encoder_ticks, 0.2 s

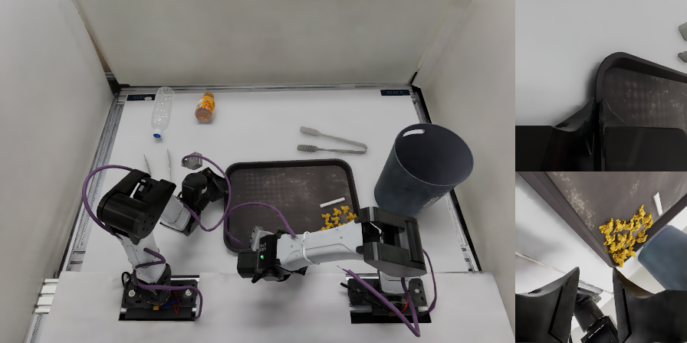R joints 86 104 64 -67 34 23, 100 -98 66, 53 -29 -79, 74 -29 61, 36. L joints -23 103 20 59 -3 -45, 344 142 21, 86 -30 -41, 2 -79 62, 7. Camera -179 21 945, 52 2 -86, 0 -100 -2
3023,3231,2776,1286,2430,2310,36,1787,3221,2272,2717,2011,1541,7

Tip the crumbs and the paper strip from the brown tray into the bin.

3038,3244,2730,1379,2434,2145,36,1788,3227,2273,2715,2015,1546,0
